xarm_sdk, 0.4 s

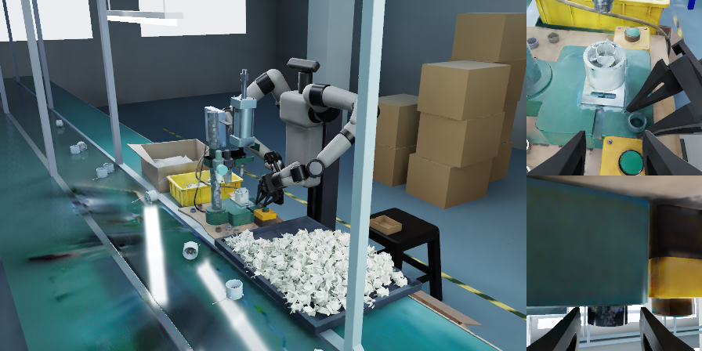R 293 111 69, 80 25 -54, -31 95 -2, 36. L 326 186 179, 2 -88 -47, -100 -2 0, 35. Camera 1281 1545 823, -54 -77 -34, -82 57 0
right.set_servo_cartesian([292.7, 111.3, 69.3, -178.3, 57.4, -160.7])
right.set_gripper_position(341)
left.set_servo_cartesian([325.6, 185.8, 179.3, 179.9, -62.1, -88.9])
left.set_gripper_position(326)

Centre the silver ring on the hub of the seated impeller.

right.set_servo_cartesian([294.4, 111.8, 70.4, -179.2, 57.7, -161.4])
right.set_gripper_position(291)
left.set_servo_cartesian([325.5, 185.8, 179.1, 180.1, -62.2, -89.1])
left.set_gripper_position(341)
